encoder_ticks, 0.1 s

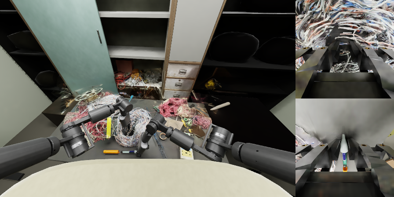R joints -51 107 34 -54 32 77 145, 387 71 20, 1 27 -96, -100 2 -1, 17. L joints -133 -104 145 -43 -28 81 -119, 565 168 25, 0 0 -100, 95 -31 0, 23. Torso joints 185. Base. Camera 115 -1 800, 73 0 -68, 0 -100 0
1463,3265,2429,1431,2411,2919,3697,17,533,865,3703,1561,1728,2969,695,23,185,0,0,2048

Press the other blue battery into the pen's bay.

1463,3265,2429,1431,2411,2919,3697,0,533,863,3703,1567,1729,2964,697,25,185,0,0,2048
